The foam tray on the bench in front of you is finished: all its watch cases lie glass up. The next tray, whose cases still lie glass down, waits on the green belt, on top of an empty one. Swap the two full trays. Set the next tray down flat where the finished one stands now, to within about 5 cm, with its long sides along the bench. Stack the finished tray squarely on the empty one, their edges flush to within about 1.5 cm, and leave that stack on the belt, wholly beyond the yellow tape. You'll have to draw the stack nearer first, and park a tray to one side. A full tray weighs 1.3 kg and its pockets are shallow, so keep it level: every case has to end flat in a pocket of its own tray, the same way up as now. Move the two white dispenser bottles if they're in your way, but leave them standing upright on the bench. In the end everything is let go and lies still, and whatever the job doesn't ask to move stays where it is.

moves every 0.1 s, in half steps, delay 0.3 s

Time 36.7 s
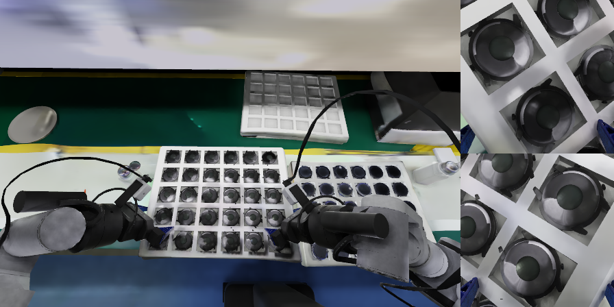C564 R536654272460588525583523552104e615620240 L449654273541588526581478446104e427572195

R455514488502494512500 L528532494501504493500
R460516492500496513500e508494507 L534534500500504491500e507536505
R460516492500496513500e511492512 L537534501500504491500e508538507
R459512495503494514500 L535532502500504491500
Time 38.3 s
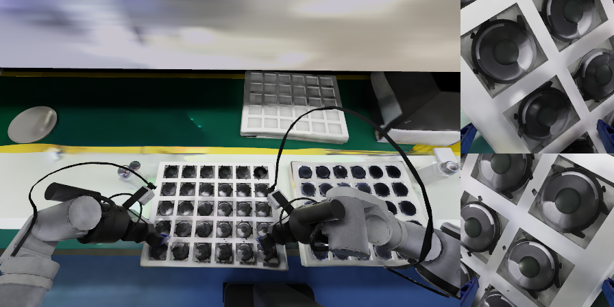C564 R532670267462592507582530549104e617616248 L443670268538592508582470451104e427578205

R497446504 L499452498
R496464502 L500470496
R496482500e504484520 L500484496
R496490500e505486518 L499494498
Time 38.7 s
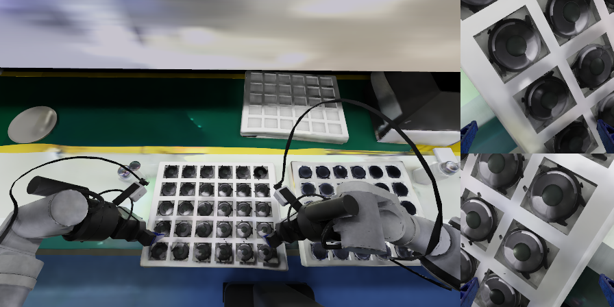C564 R535663267463593507582530548104e619613250 L440662268538592507582470452104e426574205

Le501508502
hold
hold
hold
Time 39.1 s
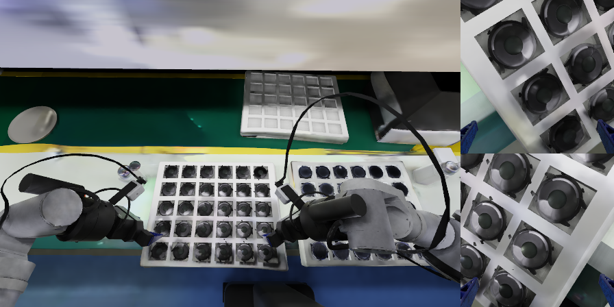C564 R535659267462592507582530548104e620611253 L440659268538592507582470451104e426572205

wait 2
R507500501 L507500501
R513500500 L513500500
R530500500 L531500499
R542500503e547482500 L545502499
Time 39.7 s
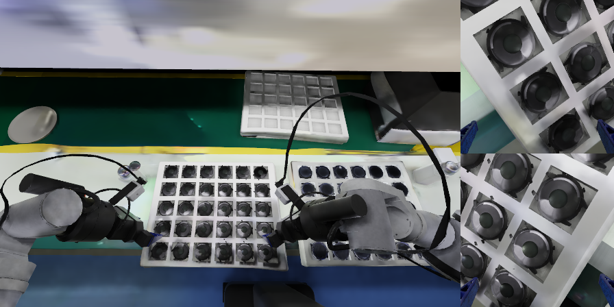C564 R535659267462592507582530548104e620611253 L440659267538592507582470451104e426573204

R557500501498502501500e562476494 L560502498
R564498502 L566502497
R566498501 L571502497
R566498501 L571502497
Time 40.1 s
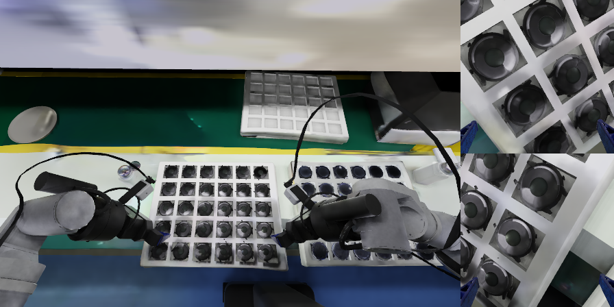C564 R542660267462592507582530548104e628609252 L448659268537592507582470452104e426573204

R566498501 L573500497
R567498503 L572500500
R567500503 L572500500
R569500502 L572500500e506528515
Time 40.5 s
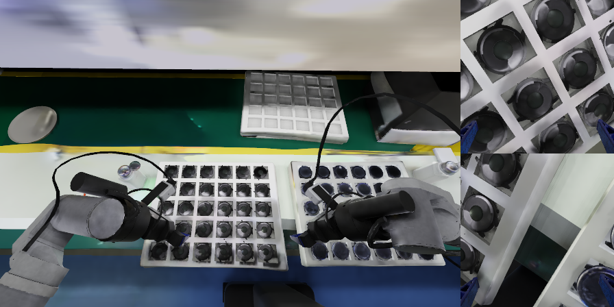C564 R556660267462592506582531548104e641604247 L462659267537593507583470452104e426574204

R567500503 L572500498e508532519
R567500503 L573500497
R569500502e541466453 L572500498
R569500502e538466453 L572500498
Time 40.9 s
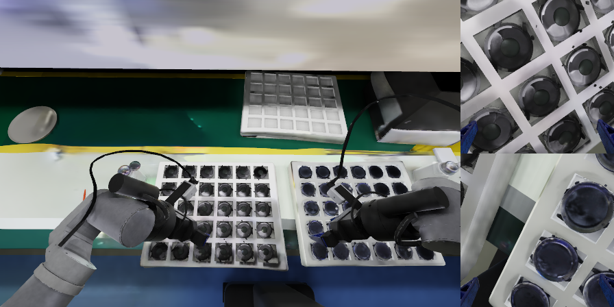C564 R569660267462592506582531548104e652598240 L474660268537593507583470452104e427577206

R569500502 L572500498
R570500504 L573500497
R572502503 L573500497
R570502504 L572500498
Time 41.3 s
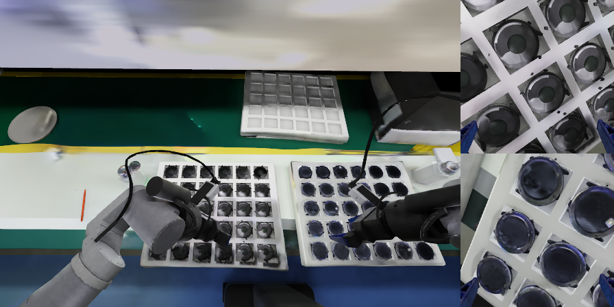C564 R584660267461592506582531548104e663589230 L490660267537593507583470452104e429584212

R572502503 L572500498
R572502503 L572500498
R572504503 L572500498
R572504503e508464473 L572502498
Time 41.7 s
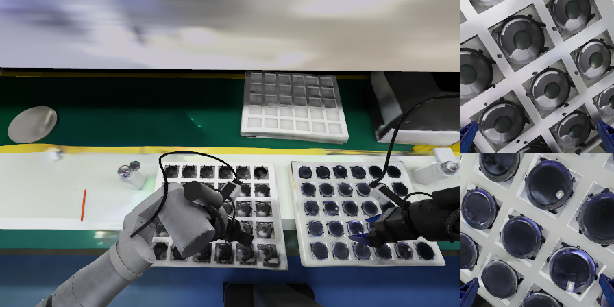C564 R598660267461592506582531548104e669578222 L505660267537592507583470452104e434593220

R573504505e508468476 L572502498
R572504503 L569502498
R574504504 L570502499
R573504502 L568504500
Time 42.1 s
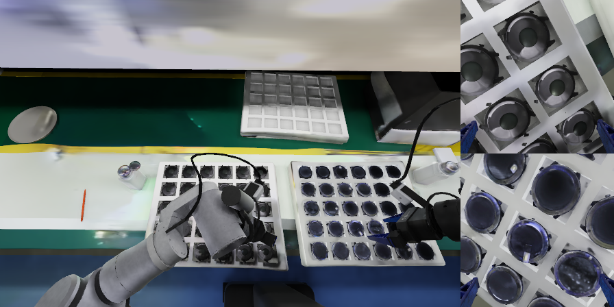C564 R612660267461592506582531549104e672568216 L519660267538592507583470452104e442602228

R573504505 L567506498
R574504504 L567506498498500501500
R573504502 L569506498
R573504502 L568506500e552508543
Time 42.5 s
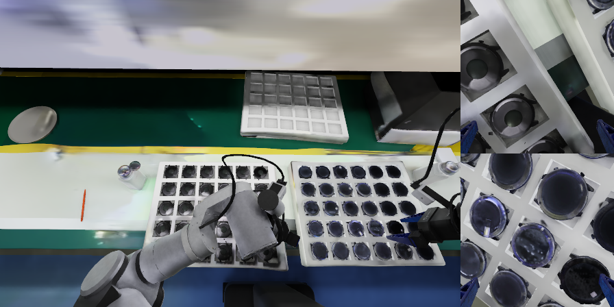C564 R627661267461592506582531548104e673561213 L534661267538592507582470452104e453610236

R569504502e500514487 L563506499e547502541
R561504504e498520488 L556504502
R536502504 L536504499
R529500503 L527506499
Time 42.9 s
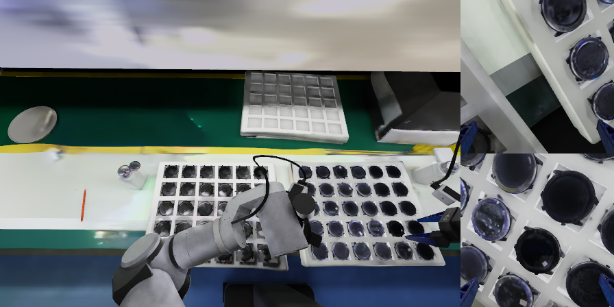C564 R641661267462592506582531549104e673560211 L548662267538592507582470452104e465614243

R530502502 L527506499e518492522
R530502502 L527504499e516490526
R515500503 L513502502
R513500502 L512502501
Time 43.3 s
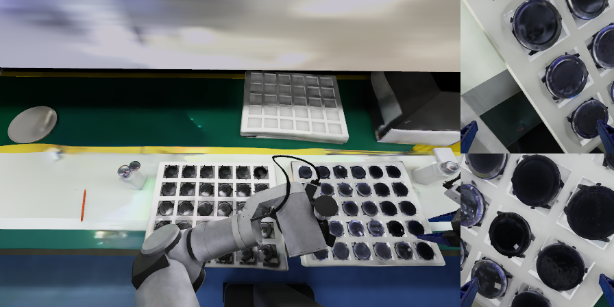C564 R649662267462592506582531548104e673562210 L556662267538592507582470452104e472615247

R514500501 L516502501
R515502503 L516504501
R514502504 L512504501e504490516
R508500503 L507502501e498486517
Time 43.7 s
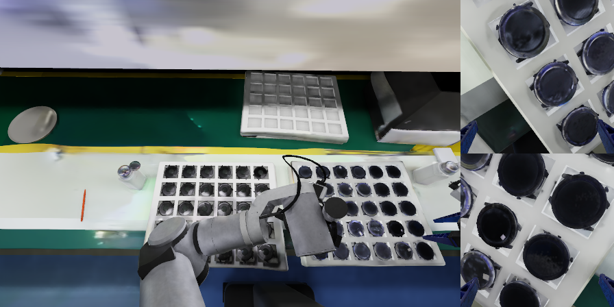C564 R653662267462592506582531548104e673562210 L560662267538592506582470452104e474613250

R507500501 L505502502
R510502502 L509504500
R510502502 L512502501
R504500500 L507502501
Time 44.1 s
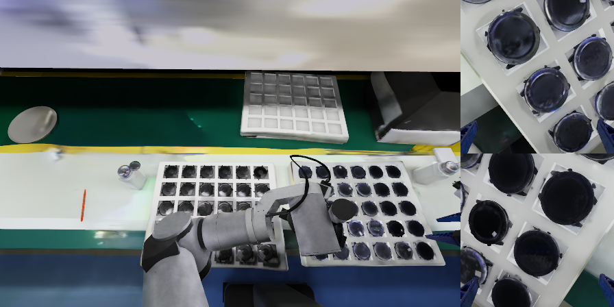C564 R656662267462592506582531548104e673563210 L562662267538592507582470452104e476612253

hold
hold
hold
hold
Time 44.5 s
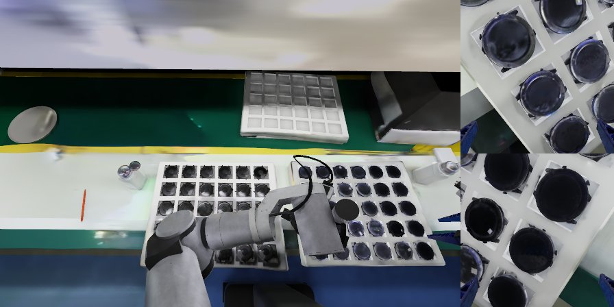C564 R657662267462592507582531548104e672564210 L564663267538592506582470452104e477612253

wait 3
R500514500 L500514500
R500528500500498500500 L500528500
R498536501 L497536499
R499538503 L497538499
R494532501 L504534498
R487526500 L510528497
R480514501 L519514497
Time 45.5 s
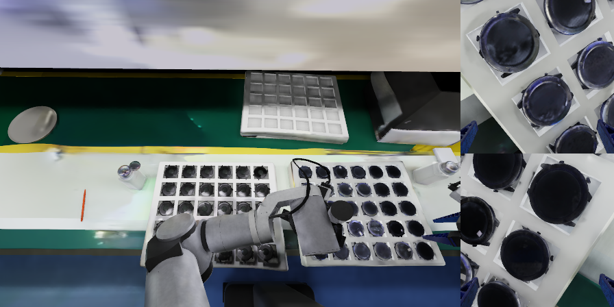C564 R657668267462592506582531548104e672568210 L564668267538592507582470452104e477613252

R478506501 L519504497499500498500
R469502501500498504500 L529490496501502493500
R462502500500496509500 L542482494501504488500
R462494502503496510500 L546474494504504486500
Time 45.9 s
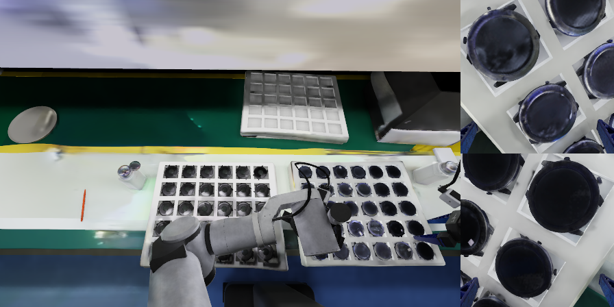C564 R654672267462592506582531548104e671572211 L566673267538592506582470452104e479615250

R461488503508498511500 L548466493508506485500
R462476502517498511500 L547456491517506484500
R463464499523498508500 L544444488524506485500
R462454497518498509500 L543432482519508485500
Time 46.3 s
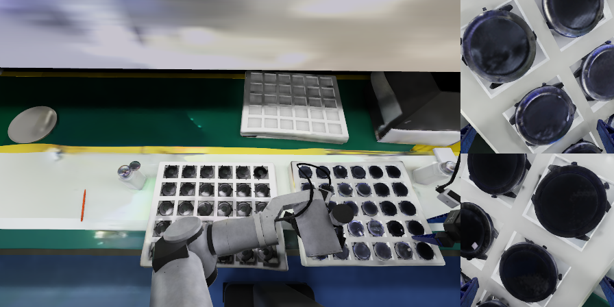C564 R654672267462592507582530549104e671571210 L567673267537593507583471452104e480615250

R460448496515496510500e496482454 L539430484515508485500
R462442502509496509500e496486466 L537424489510506485500
R462440502503496510500 L537422489504506486500
R459442508503496510500 L533424498504506486500
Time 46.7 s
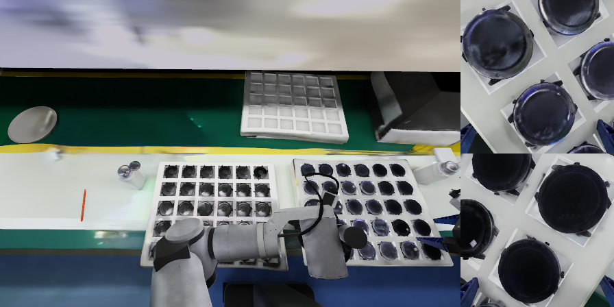C564 R654668267462591518582524552104e672566203 L567668267537591518583476449104e480616250

R454444515503496510500 L528428506506506486500e502476533
R441452525507496512500 L515438519509506484500e479472529
R432460534507498514500 L506444533513506482500
R424472545511500517500 L500456543514506479500
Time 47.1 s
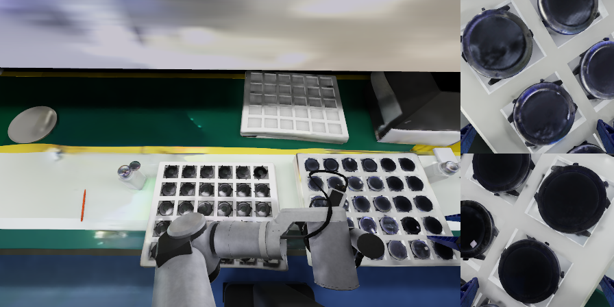C564 R654658267462590522582522553104e671562197 L567659267538590521583478448104e481614252

R420480554514498518500e501528515 L498464548513506477500
R415484554512498519500 L495470550513504477500
R417486553511498517500 L498470548515504476500
R420486554511498517500 L503468548516506478500
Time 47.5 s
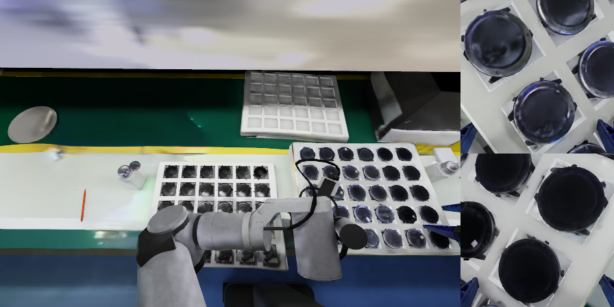C564 R648652276458586529582522552104e671562199 L561653276541587527582478447104e472609255

R422486553511498517500 L506468549514506479500
R421484555513500516500 L507468551513506477500
R419484556513500516500 L507470551515506476500
R420482558511498517500e492550527 L507470553516504478500
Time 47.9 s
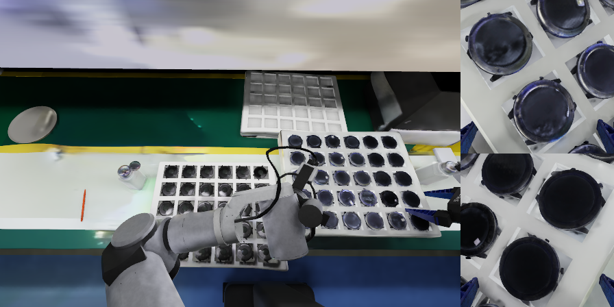C564 R640652286454582535582523552104e672567203 L553653287545582534581478446104e460606251

R422482557511498517500e488552529 L509468552514504479500
R422480557513498516500 L512468553514506479500
R423480559513498516500 L512468553514506479500e492500489
R423480559511498517500 L512468553514506479500e495502491
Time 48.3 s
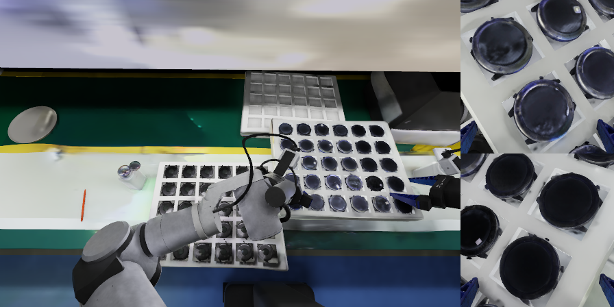C564 R632652299451575544582524552104e670575208 L545653301550576542580477445104e452602247

R425480560511498517500 L515466553514504479500
R425478560513498516500 L516468555512504480500
R425478560513498516500 L518468556512506480500
R426478562513496516500 L518464560515506481500
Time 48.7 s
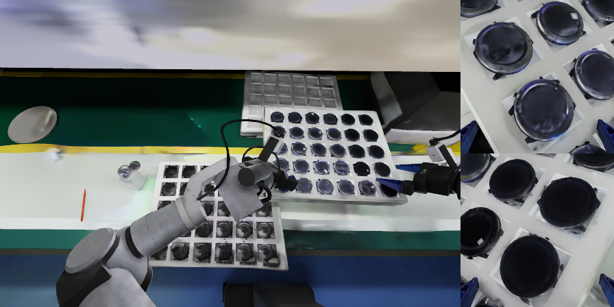C564 R626652311448569550582524551104e668583214 L539653314554569548579477444104e448600245

R427480563513496516500e466548543 L521464561516506483500
R427478563512496514500e464546544 L522468559514506484500
R427476563512496514500 L525468559513506482500
R428474565513496516500 L527468560513506482500e525502525
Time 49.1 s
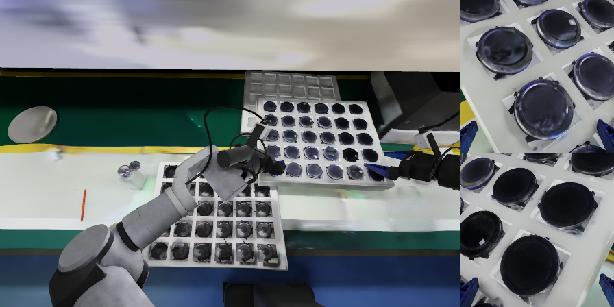C564 R621652322447563556582524551104e665589221 L534653326557564551579475443104e447598246

R427478563511496517500 L530468561514506484500e530506527
R427478563510496515500 L534468561513506482500
R425476564513494516500 L537468562512508485500
R426474562513492516500 L541472555510508485500
